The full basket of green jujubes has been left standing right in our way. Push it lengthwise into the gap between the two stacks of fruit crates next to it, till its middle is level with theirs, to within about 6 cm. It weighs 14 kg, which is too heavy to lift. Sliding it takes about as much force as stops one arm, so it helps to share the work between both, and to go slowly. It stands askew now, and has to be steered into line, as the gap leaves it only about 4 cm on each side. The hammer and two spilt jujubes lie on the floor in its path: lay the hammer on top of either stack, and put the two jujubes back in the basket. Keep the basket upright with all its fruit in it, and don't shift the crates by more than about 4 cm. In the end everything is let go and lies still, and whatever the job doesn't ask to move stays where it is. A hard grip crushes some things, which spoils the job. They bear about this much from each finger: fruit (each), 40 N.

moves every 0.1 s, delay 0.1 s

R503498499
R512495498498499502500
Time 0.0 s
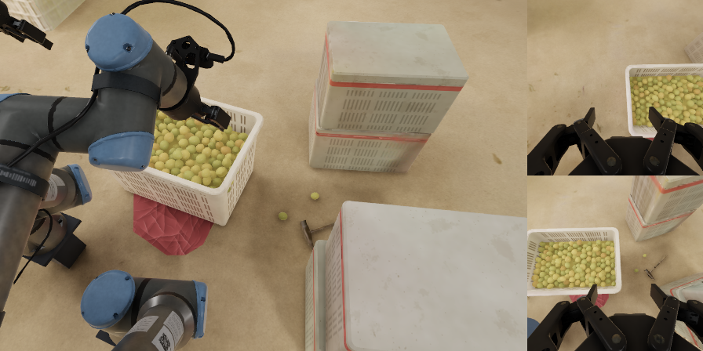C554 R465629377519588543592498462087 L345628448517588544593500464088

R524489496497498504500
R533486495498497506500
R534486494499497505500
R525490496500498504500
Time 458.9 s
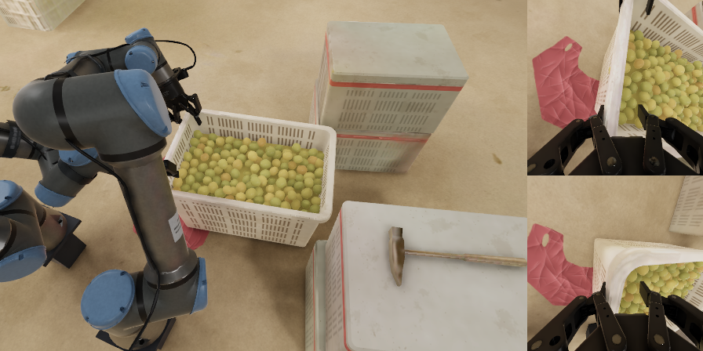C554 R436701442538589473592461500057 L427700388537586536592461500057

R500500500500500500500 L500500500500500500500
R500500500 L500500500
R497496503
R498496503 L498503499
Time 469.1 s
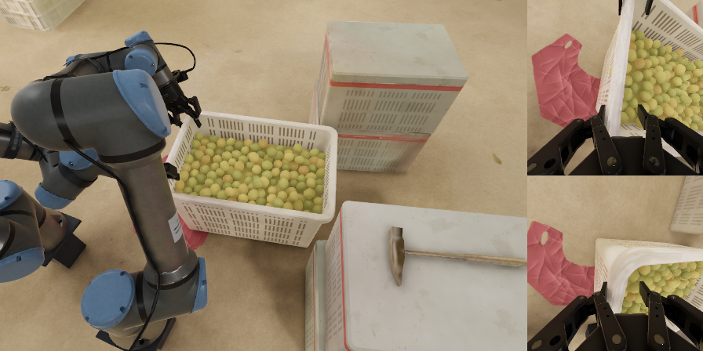C554 R436703440538589474592460500056 L427701386537586536592461501056

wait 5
R501499500500500499500 L501501500
R503499499 L501502500500501499500
R505498499 L502502500
R506498498 L501502500
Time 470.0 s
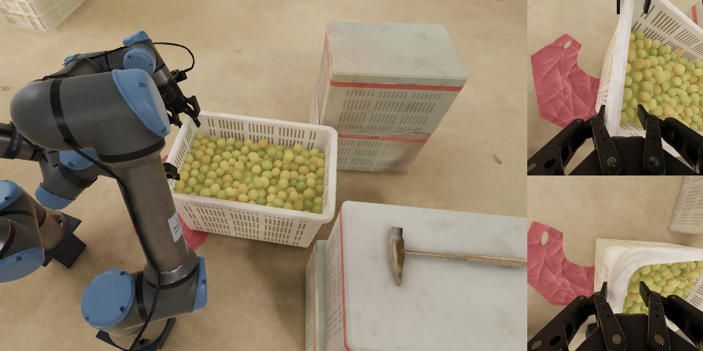C554 R435702440539588473591460500056 L427701386537586536592460500056

R506498498 L502501500
R504498498 L503499500
R504498499 L503498500
R504498500 L503497500
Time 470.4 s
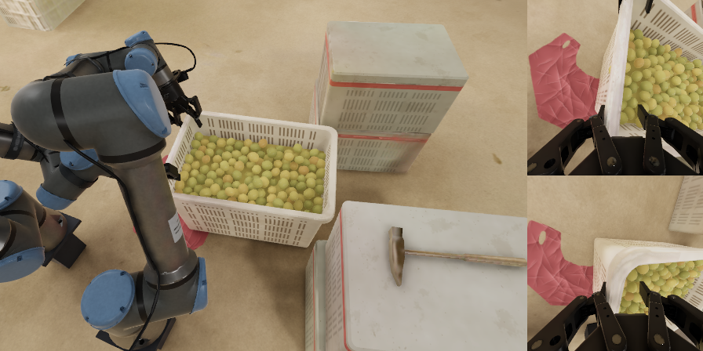C554 R437702440539588473591460500056 L428701386538586536592460500056

R505498500 L503497500
R506497499 L504497500
R506497499 L504496500
R506496499 L504496500
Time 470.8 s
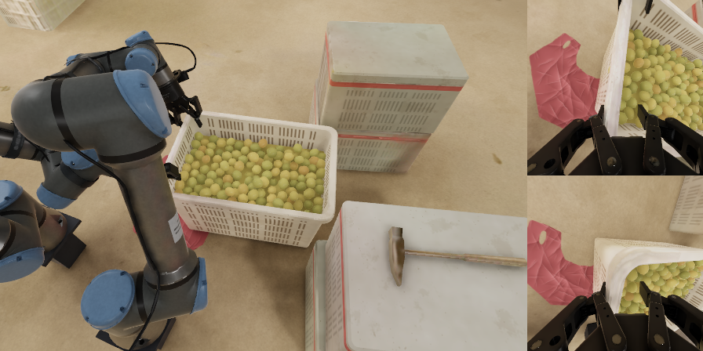C554 R437702440539588473592460501056 L428701387537586536592460500057

R506496499 L504495500
R507495499 L505495500
R507495499 L505494500
R507494499 L505493500
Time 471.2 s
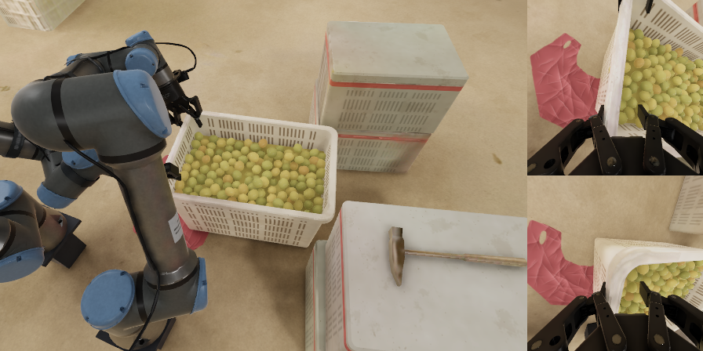C554 R437702440538588473592460501056 L428701387536586535592461501057

R508494499 L506493500
R508494499 L506493500
R508494499 L506493500
R508494499 L506493500
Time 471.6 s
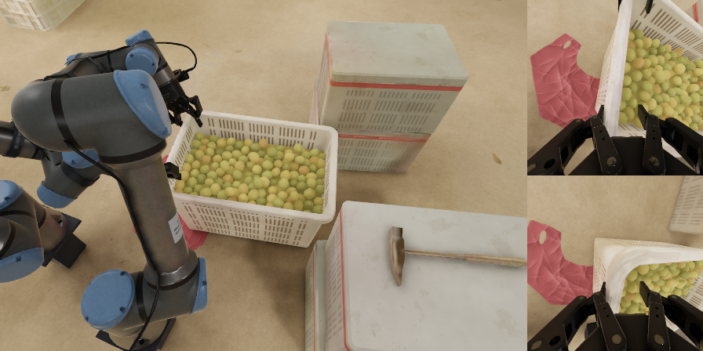C554 R437702440538588473592460501056 L428701386536586535592461501057

R508494499 L506493499
R508494499 L506494499
R508495499 L506494499
R508495499 L506495500
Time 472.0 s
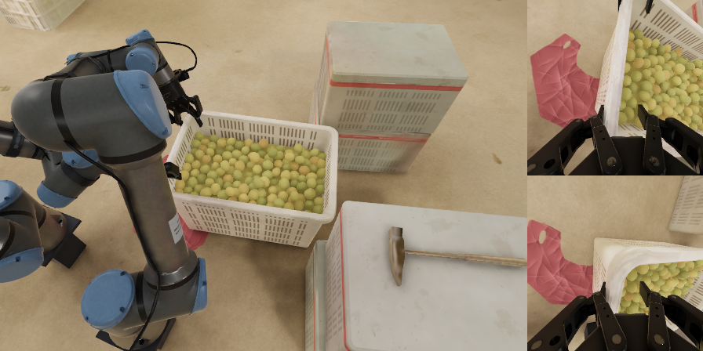C554 R437701440538588473592460501056 L429700386536586536592461501057

R508495499 L506495500
R508495499 L506495499
R508495499 L506495499
R508495499 L506495499
R508496499 L506495499
R508496499 L506495499
R508496499 L507495499
R508496498 L507495499
R508496498 L507495499
R500500500500500500500 L500500500500500500500
R500500500 L500500500
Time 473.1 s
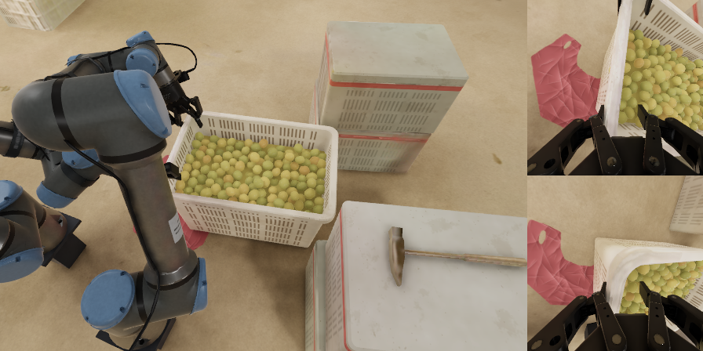C554 R437702440538588473592460501056 L428701386536586536592462501056

L497498503
R495501503 L498498503
R496501502 L497499502
R497501502
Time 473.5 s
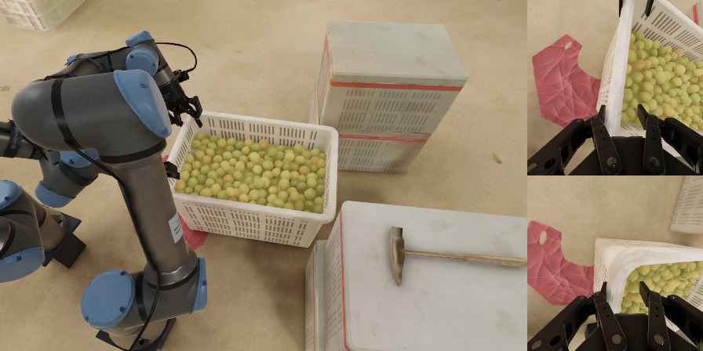C554 R436702440538588473592460500056 L427700387536586536592461501056

hold
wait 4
R502499499 L501502500500500499500
R503498498501500498500 L502503499501501498500
R504498498 L502504499
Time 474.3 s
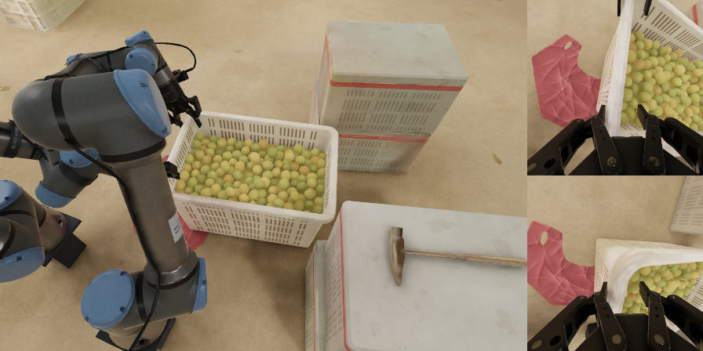C554 R436703440538588473592460501056 L428700387537586536592460500056

R504497498 L502504499
R503498499 L502502499
R503498498 L502500499
R504498499 L502498500
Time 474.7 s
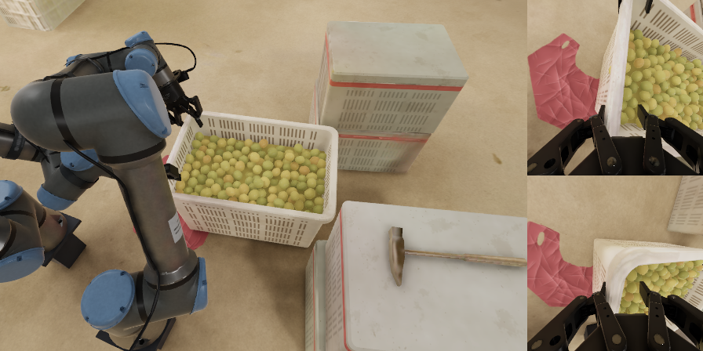C554 R437702440540588474591459500056 L428702386538585536592460500056

R505497498 L503497501
R506497498 L503497501
R506497498 L503498500
R507496498 L504497500
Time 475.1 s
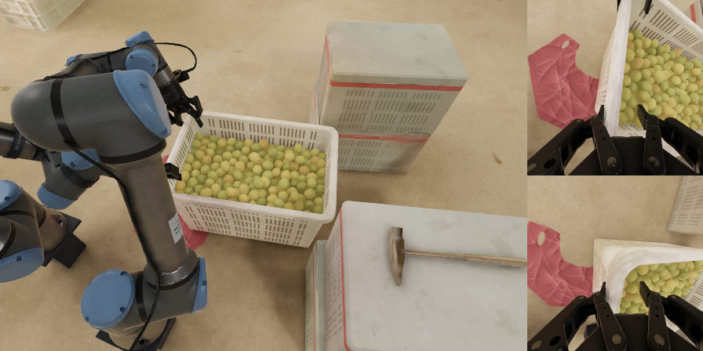C554 R437702440539588474591459500056 L429701386537586536592460500056

R507496498 L504497500
R507495498 L504496500
R508495498 L504495500
R508494498 L505495500
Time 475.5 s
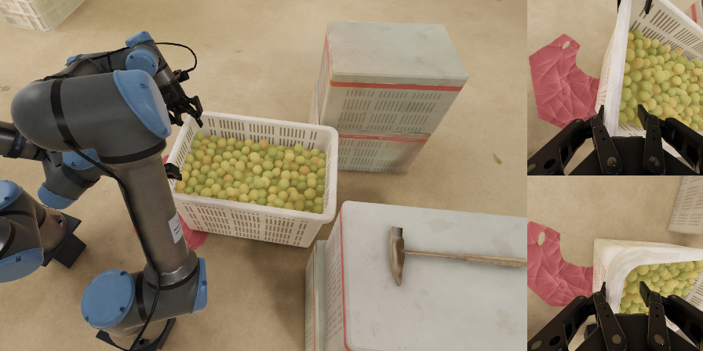C554 R437702440539588474591460500056 L429701386537586536592461500057

R508494498 L505494500
R509493498 L505494500
R509493498 L505494500
R509493498 L505494500
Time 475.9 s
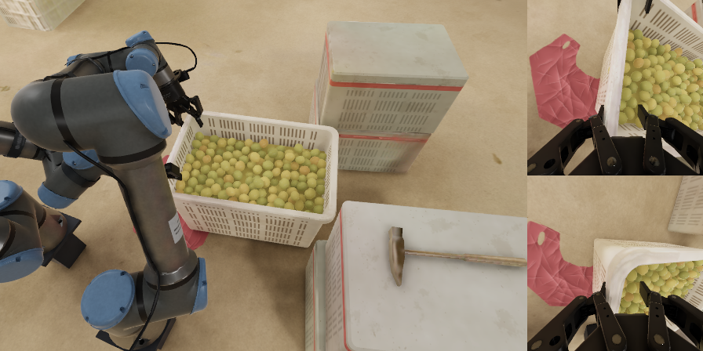C554 R438702440539588474591460500057 L429701386536586536592461500057

R509493498 L505494500
R509493498 L505494500
R509494498 L505494500
R509494498 L505495500
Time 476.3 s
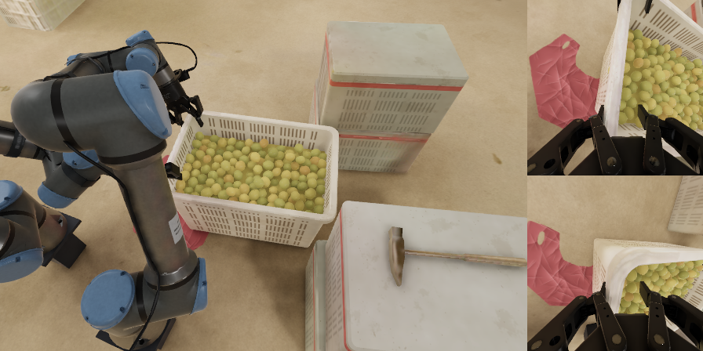C554 R438701440539588474592460500057 L429700386536586536592461500057

R509495498 L505495500
R509495498 L506495500
R508495498 L505496500
R509495498 L505496500
R509495498 L505496500
R509495498 L506496499
R509495498 L505496499
R509495497 L506496499
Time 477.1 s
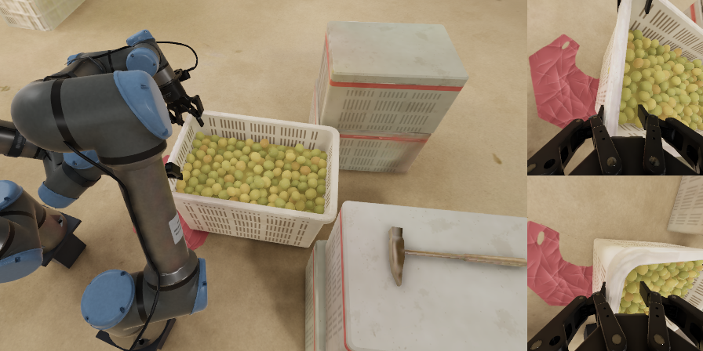C554 R438701440539588474592460500057 L430700386536586536592461500057

R509495498 L506496499
R509495498 L506496500
R509495498 L506495500
R509495498 L506495499
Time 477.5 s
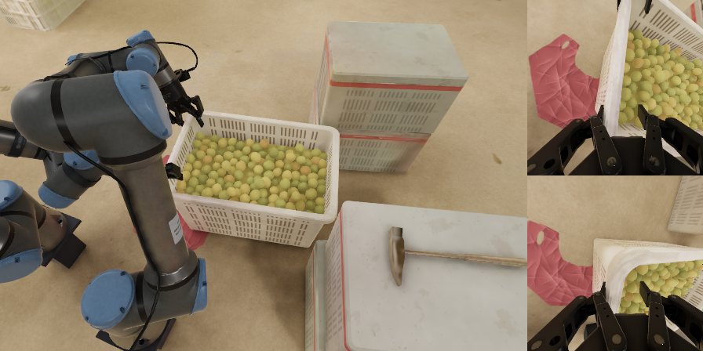C554 R438701440539588474592460500057 L430700386536586536592461500057

R509495498 L506495499
R509495497 L506496499
R509495498 L505496500
R509496498 L506496500
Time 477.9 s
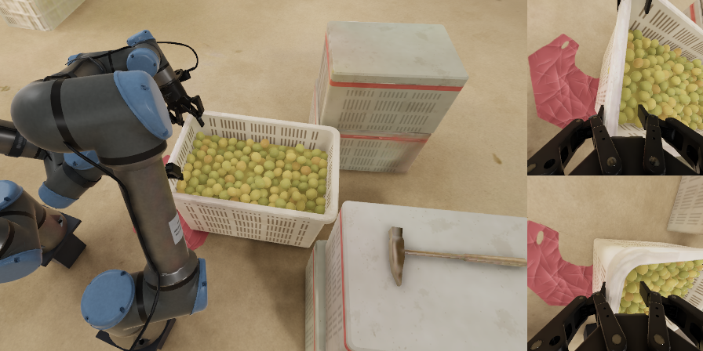C554 R439701440539588474592460500057 L430700386536586536592461500057

R509495498 L506496500
R509495498 L506496499
R509495498 L506496499
R509495497 L506496499
R500500500500500500500 L500500500500500500500
R500500500 L500500500
R496498502 L497499500
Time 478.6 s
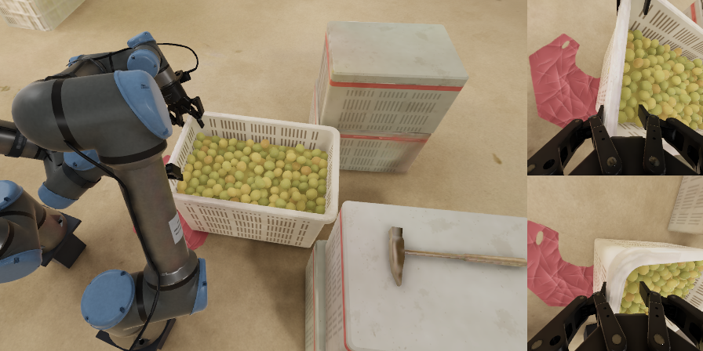C554 R439702440539588474592460500056 L430700386536586536592461500057

R492499506
R493498505
R497501502
hold
